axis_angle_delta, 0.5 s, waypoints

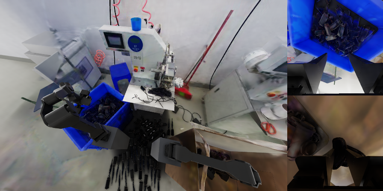R -27 -639 -285, 0 -2 -100, -73 68 -1, 21. L 188 482 40, 13 16 -98, -99 -4 -14, 57. Camera -23 -58 664, 53 11 -84, 20 -98 0

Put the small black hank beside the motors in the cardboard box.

right position: 0.0 -0.4 -1.4; rotation: -0.99 0.07 -0.15 0.6; gripper: 4.9
left position: -0.1 -0.1 0.1; rotation: 0.45 -0.89 -0.02 0.3; gripper: 5.8
